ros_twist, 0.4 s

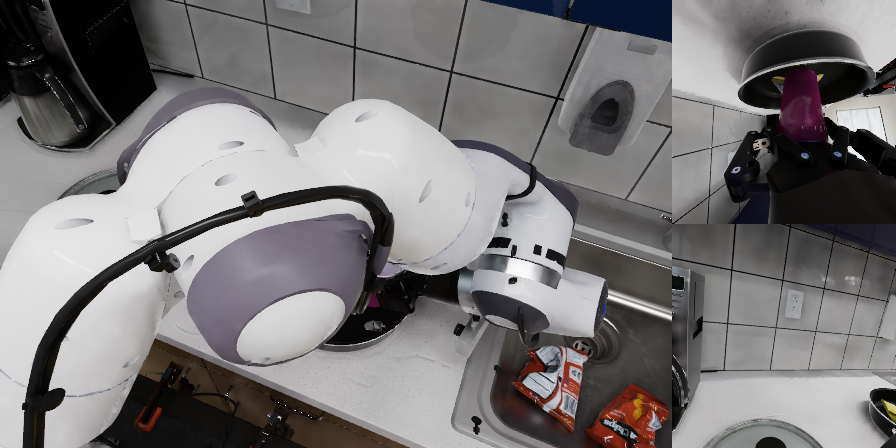R 466 -188 122, 18 86 -48, -97 22 4, 81. Camera -6 -304 873, 56 23 -80, 38 -93 0

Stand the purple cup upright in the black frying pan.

twist: {linear: {x: 0.001, y: 0.001, z: -0.032}, angular: {x: 0.00, y: -0.01, z: 0.01}}
gripper: {position: 0.082}
